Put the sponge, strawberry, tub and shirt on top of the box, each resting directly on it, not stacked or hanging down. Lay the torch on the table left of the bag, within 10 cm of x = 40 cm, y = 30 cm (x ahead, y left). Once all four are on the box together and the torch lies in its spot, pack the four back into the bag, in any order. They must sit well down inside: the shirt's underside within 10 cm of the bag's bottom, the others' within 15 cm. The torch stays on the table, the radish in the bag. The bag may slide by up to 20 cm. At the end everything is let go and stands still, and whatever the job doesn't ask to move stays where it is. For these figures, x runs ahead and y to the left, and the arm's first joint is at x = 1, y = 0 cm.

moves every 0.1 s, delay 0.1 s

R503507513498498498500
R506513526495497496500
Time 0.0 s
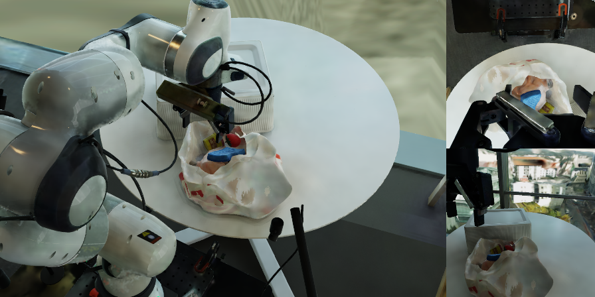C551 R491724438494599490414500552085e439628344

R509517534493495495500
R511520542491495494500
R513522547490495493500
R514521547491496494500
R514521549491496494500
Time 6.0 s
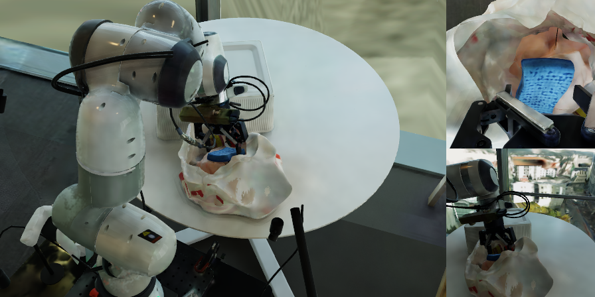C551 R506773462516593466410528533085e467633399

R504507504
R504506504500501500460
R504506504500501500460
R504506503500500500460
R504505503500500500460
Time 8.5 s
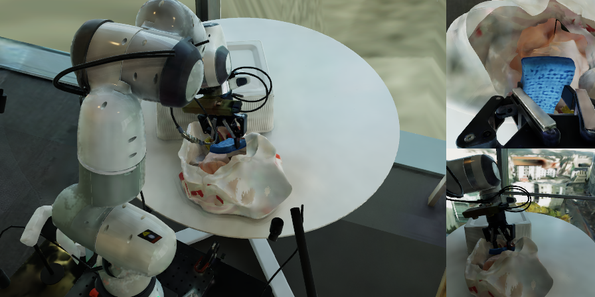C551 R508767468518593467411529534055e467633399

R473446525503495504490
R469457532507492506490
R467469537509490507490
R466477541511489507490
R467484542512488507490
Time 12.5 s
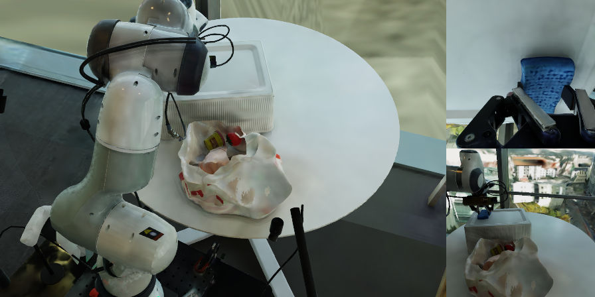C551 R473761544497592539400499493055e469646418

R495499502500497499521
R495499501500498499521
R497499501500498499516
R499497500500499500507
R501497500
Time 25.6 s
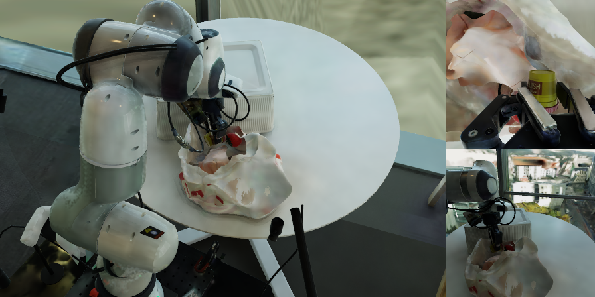C551 R498775483507599488452513586044e467635403

R483419523
R480439526502492503490
R481458526502485504490
R482475525502479504490
R483484525502475505490
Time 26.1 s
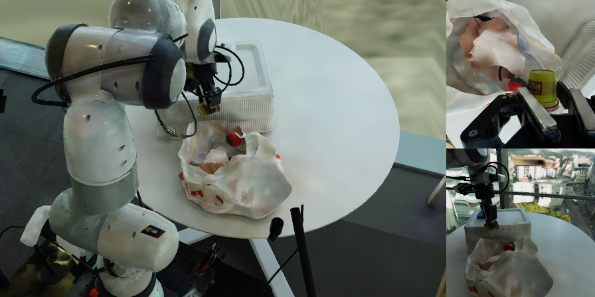C551 R493751489509599491446512583044e461629393

R483488528503474505490
R482489531503473505490
R480490535504472505490
R479493538505472505490
R478495540505472505490
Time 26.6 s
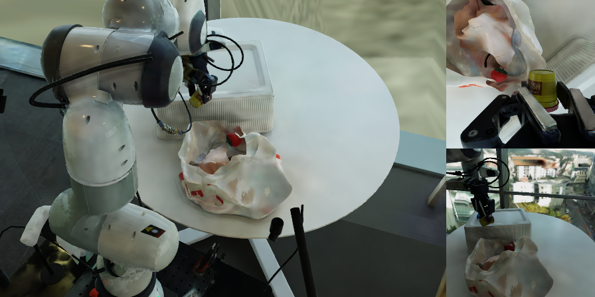C551 R487748495509600496423510563044e459629393

R478498542505472505490
R478499543505472505490
R478500544505472505490
R478499544505472505490
R478499544505472505490
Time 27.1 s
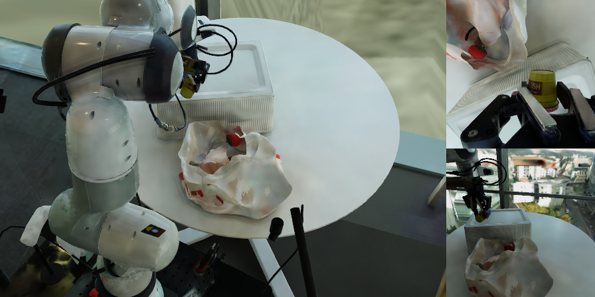C551 R480747505507600503406506534044e459630396

R478499544505472505490
R478499544505472505490
R479504542505474505490
R481508540505476505490
R487508533504482504490
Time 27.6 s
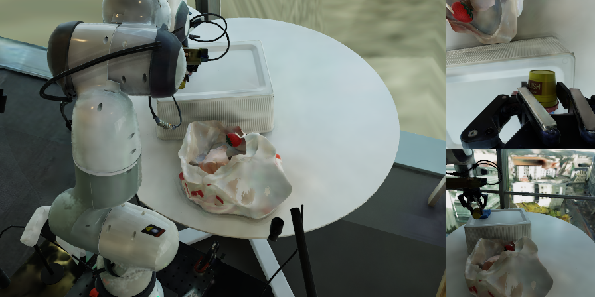C551 R472748514504600509400503502044e460633401

R492512528503489504490
R496513523502494504490
R498513521502496504490
R499512520502497503490
R499510519502497503490
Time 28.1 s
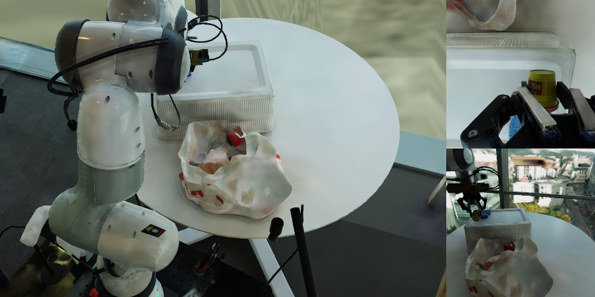C551 R470753518501600510400502492044e461635405

R499509519502497503490
R500508519502497502490
R500508519502497502490
R500507518502497502490
R501504518502497502490
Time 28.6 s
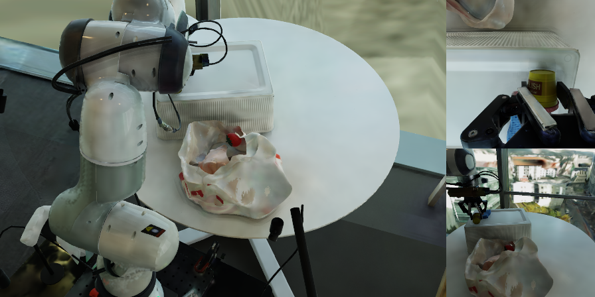C551 R469757519500600510400501492044e462636407

R501502518502497502490
R501499517502497501490
R501499517502498501490
R501499516502498501518
R501499516502498501518
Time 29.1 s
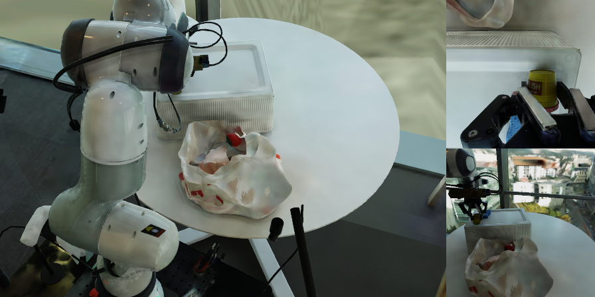C551 R469758519500599510400501492044e463637408

R501500514502498501518
R501501510501498501513
R500502505501499501505
R500501502
hold
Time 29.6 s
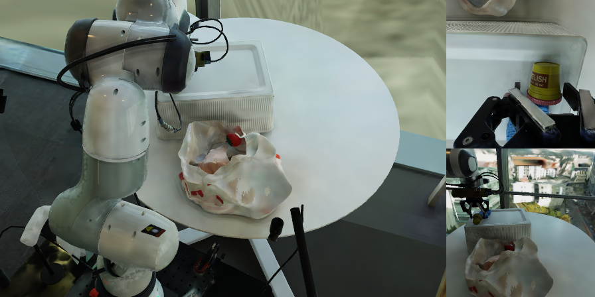C551 R469758523499599512401501490062e463639410

R500499498
R500498498
R500499498
R500499498
R500499498
R500499497
R500499497
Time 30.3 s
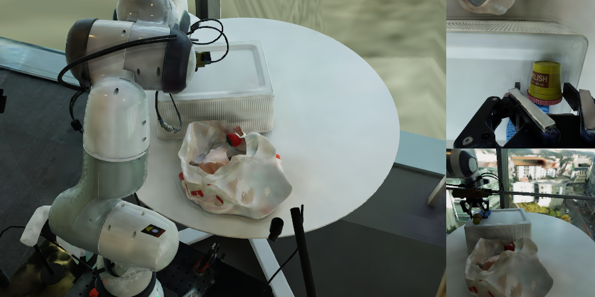C551 R470758524499599512401500490062e463639410

R499499497
R499499497
R499499497
R499499497
R500499497
R500499497
R500499498
R500499498
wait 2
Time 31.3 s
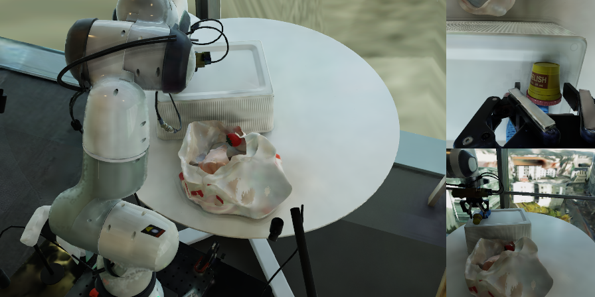C551 R469758523499599512401500490062e463638410

hold
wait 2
R501479497
R502457494
R510452482500505499500
R517455470501511497500
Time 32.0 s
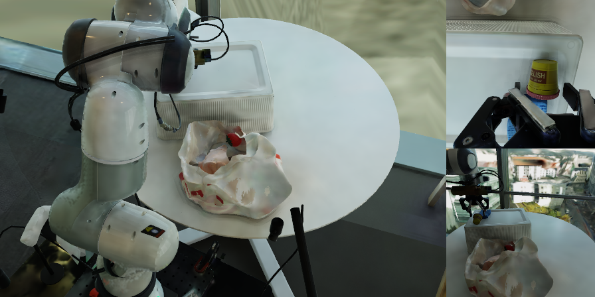C551 R470753523499599514400500491062e463637407

R515472470500510497500
R519489463500514496500
R522500460501517496500
R523504465501517496500
R527504463503518495500
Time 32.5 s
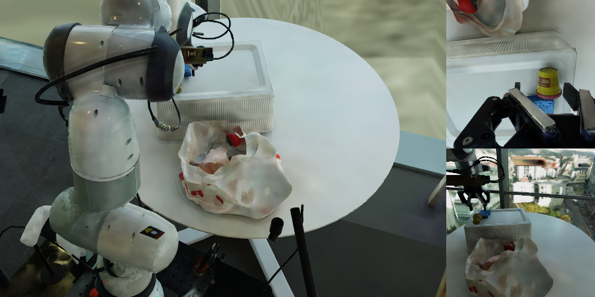C551 R476744513503599515400502504062e459630396

R530502462503519494500
R527501466503518494500
R528500464504518493495
R529499463504519493495
R526499466504518493500
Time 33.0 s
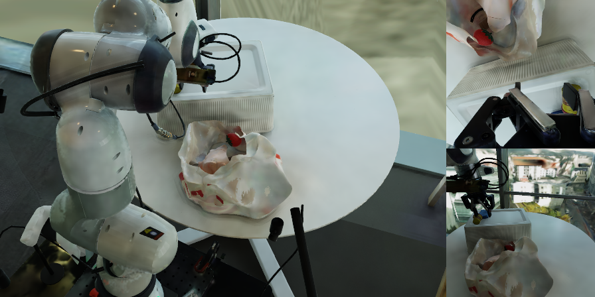C551 R485746500511598517403506525059e457627387

R527499465504518494500
R528499464504519494500
R526499468504517494500
R528503468505519493500
R530507469505522493500
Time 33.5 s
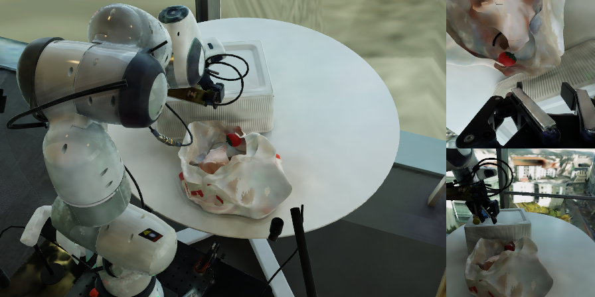C551 R494748487520596517412511546057e455625379

R523505478504517494500
R521515486503511496500
R520523494503507497500
R521530497502505498500
R517526501501503499500
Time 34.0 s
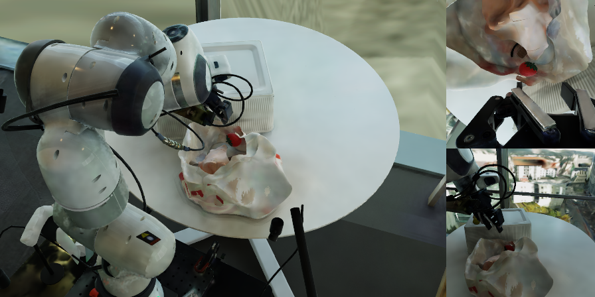C551 R501753478528594517421513560057e455625377

R514527506
R512525511
R511523513
R512521514
R513518515
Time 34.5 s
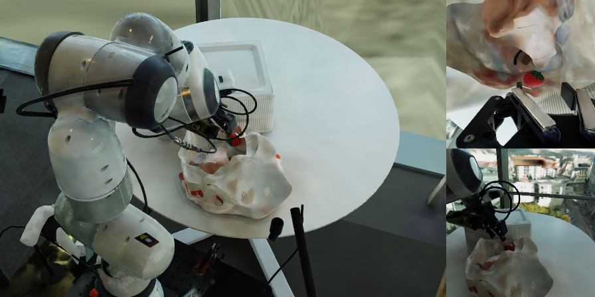C551 R503762476528594517421513561057e459626382

R513515515
R513513515
R512512515
R512512515
R512511514
